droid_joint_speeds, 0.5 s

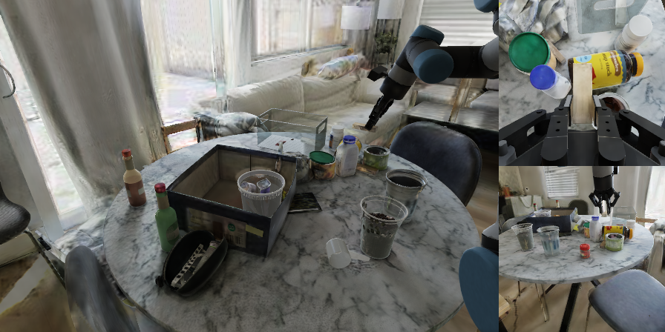R joints -228 -61 88 -127 -71 -61, 626 -366 176, 36 10 -93, 26 -96 0, 22. Camera 107 520 520, 71 -53 -46, -61 -79 -3

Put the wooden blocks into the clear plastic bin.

[0.21, 0.57, -1.00, 0.42, -0.01, 0.09, 1.00]
